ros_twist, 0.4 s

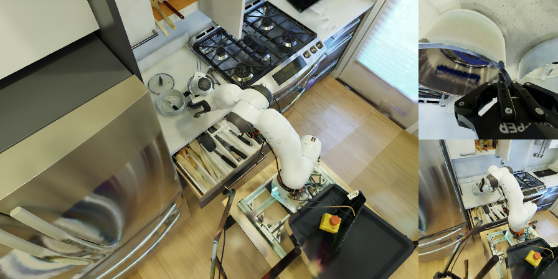R 788 58 86, 58 -8 -81, 1 100 -9, 7. Camera -130 579 1431, 38 -27 -89, -60 -80 -1

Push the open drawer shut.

twist: {linear: {x: -0.007, y: -0.002, z: 0.036}, angular: {x: -0.01, y: 0.00, z: -0.01}}
gripper: {position: 0.035}
